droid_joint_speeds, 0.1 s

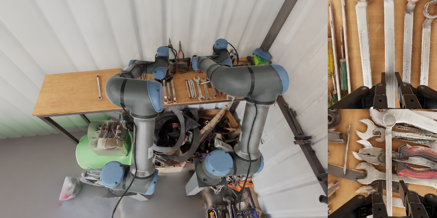R joints -91 -120 -93 -55 86 77, 642 -417 64, 2 -7 -100, -98 -18 0, 28. L joints -104 -127 -84 -58 91 -15, 638 -51 45, 1 0 -100, 0 -100 0, 16. Camera -177 7 1050, 51 -3 -86, -10 -99 -2

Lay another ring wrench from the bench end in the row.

[0.00, 0.00, 0.00, 0.00, 0.00, 0.00, 0.68, 0.00, -0.06, -0.03, 0.10, 0.00, 0.00, 1.00]
